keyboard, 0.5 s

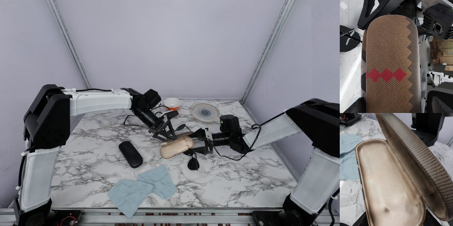R 102 487 368, -96 28 4, -5 -30 95, 61. L 7 426 346, 74 50 -45, 28 -83 -48, 81. Camera 571, 1 64 77, 100 -1 0

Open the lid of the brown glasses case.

R> a2 f1 s3 x10 L> a12 r10 w9 q2
